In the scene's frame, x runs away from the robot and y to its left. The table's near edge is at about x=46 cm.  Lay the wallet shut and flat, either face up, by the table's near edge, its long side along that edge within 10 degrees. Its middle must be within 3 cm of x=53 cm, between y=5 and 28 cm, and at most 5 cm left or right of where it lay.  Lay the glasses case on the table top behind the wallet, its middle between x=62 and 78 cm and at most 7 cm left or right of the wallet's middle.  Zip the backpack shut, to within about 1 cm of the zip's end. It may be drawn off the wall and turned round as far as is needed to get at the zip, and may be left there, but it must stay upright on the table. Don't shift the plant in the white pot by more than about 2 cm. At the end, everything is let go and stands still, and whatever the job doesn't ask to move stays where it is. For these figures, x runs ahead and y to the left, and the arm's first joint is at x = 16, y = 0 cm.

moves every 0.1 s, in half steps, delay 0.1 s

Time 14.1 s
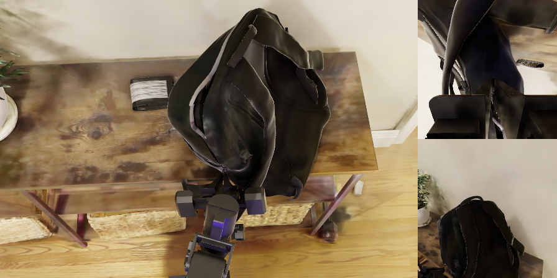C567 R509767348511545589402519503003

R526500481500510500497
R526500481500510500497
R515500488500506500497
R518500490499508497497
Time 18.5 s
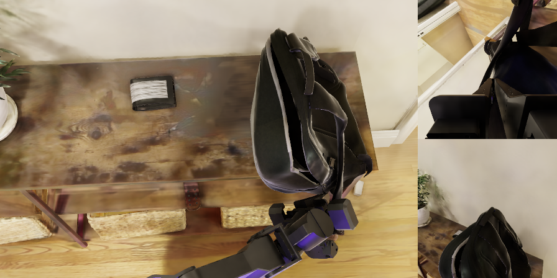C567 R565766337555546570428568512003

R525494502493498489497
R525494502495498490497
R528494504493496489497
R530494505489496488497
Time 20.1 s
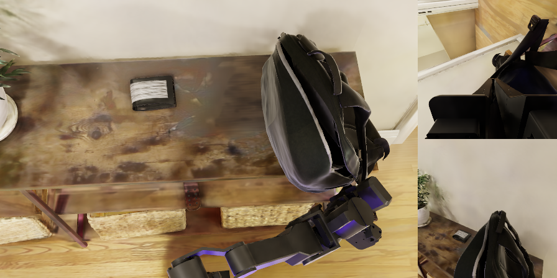C567 R584764342558547567449585485003

R522494509492494490497
R519496507494496491497
R519494507494496491497
R518496509494496491497
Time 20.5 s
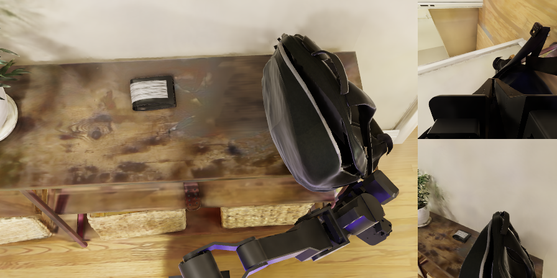C567 R588764343559546566455587479003

R516496508494496494497
R515496507496496495497
R513496506496498495497
R508492505497498493497
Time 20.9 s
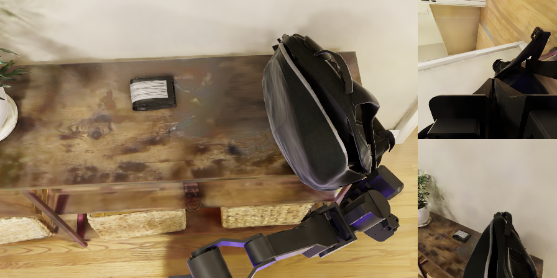C567 R591764345558547566459588475003

R508494505497498493497
R510496504496498495497
R510496506498498496497
R510496504498498496497
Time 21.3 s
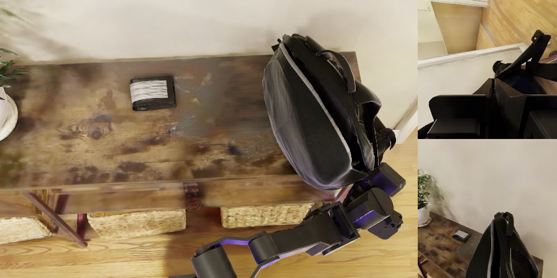C567 R593764346559547566461588472003

R508496505
R507496507498496496497
R507498504496498495497
R508496505496498495497
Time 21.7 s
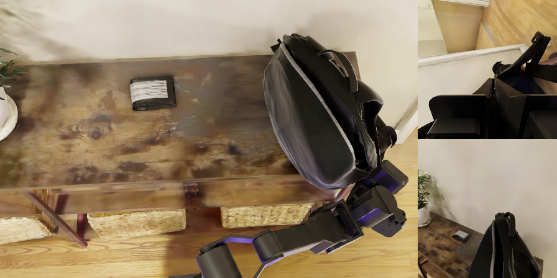C567 R594763347558547566464588469003

R508496505498498496497
R508494505498498496497
R508496505498498496497
R507496504
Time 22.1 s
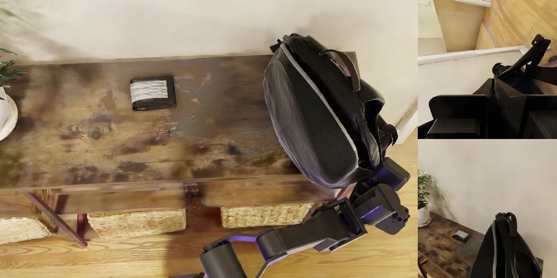C567 R596763348558547566466588467003

R503498502
hold
hold
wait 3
R493472489496498491497
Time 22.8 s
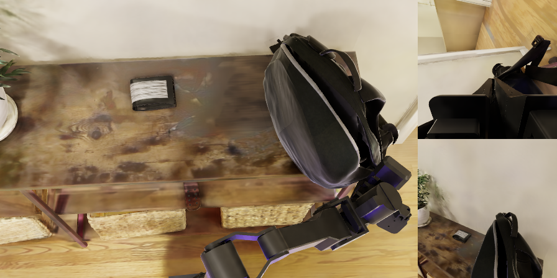C567 R596763348558547566466588467003

R487444475493498481497
R479430473491496480497
R476428478491496480497
R474426486491496480497
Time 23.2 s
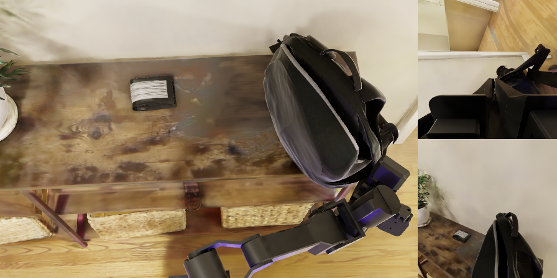C567 R593750343563542565480590461003

R471424489492494479497
R467422496489490476497
R468424498484488473497
R469426504480486471497
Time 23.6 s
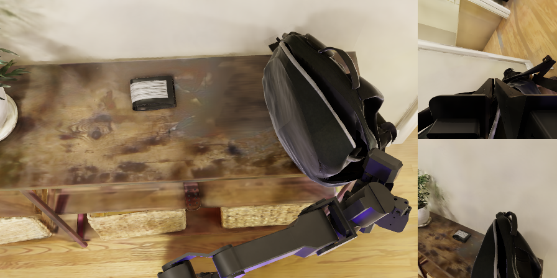C567 R588736342565538566495589454003

R472424506480484468497
R470424510480484468497
R471426515480484468497
R472428518480484468497
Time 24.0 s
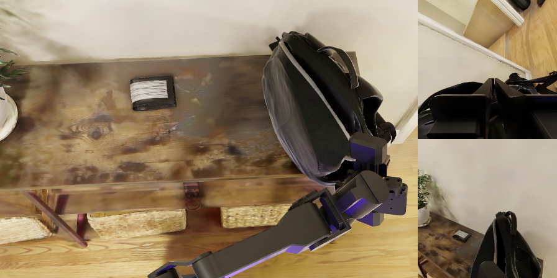C567 R582722344564533569520580443003

R473432521480484468497
R472440522477486469497
R468446527474488470497
R470452528474488470497
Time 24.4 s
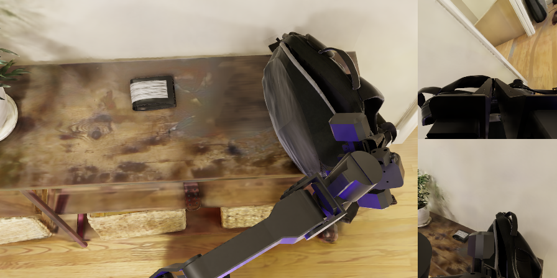C567 R575709351562531572545561435003

R468456532474486470497
R474470526480490475497
R480478520486492481497
R482482517490494486497
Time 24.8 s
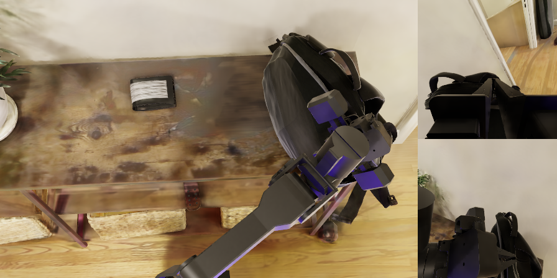C567 R570704356561531573558545433003

R484484518488494485497
R489490510492496490497
R488490511493494489497
R487492518491494487497
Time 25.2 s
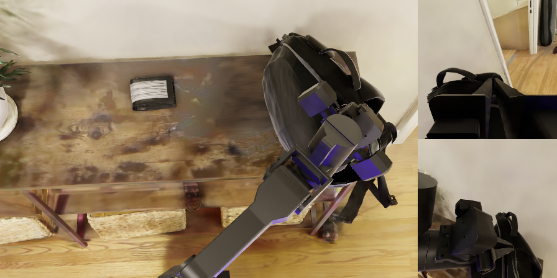C567 R568702358560531574564537433003

R483488520488492485497
R483490520488492485497
R490494512492496490497
R486496515494494491497
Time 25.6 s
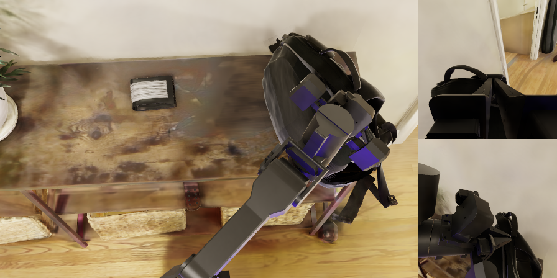C567 R564700363559530575571524434003

R484494518491494487497
R481496523490492486497
R481498523488492485497
R489502517491494492497
